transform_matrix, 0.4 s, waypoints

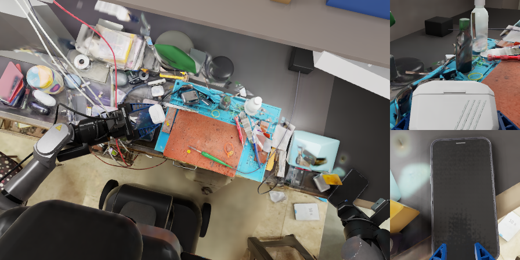R 215 -669 51, 43 -24 -87, -48 -87 0, 22. L 347 23 83, 51 -85 -9, -86 -52 1, 61. Camera 233 -138 942, 12 2 -99, 24 -97 1
right matrix: 0.761 -0.485 0.432 0.215 -0.420 -0.875 -0.242 -0.669 0.495 0.002 -0.869 0.051; gripper: 0.022
left matrix: 0.059 -0.856 0.514 0.347 -0.075 -0.517 -0.853 0.023 0.995 0.012 -0.095 0.083; gripper: 0.061

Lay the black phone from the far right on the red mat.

right matrix: 0.760 -0.486 0.432 0.215 -0.421 -0.874 -0.242 -0.669 0.495 0.002 -0.869 0.051
left matrix: 0.049 -0.991 0.127 0.291 -0.266 -0.135 -0.954 -0.055 0.963 0.013 -0.270 0.074; gripper: 0.019
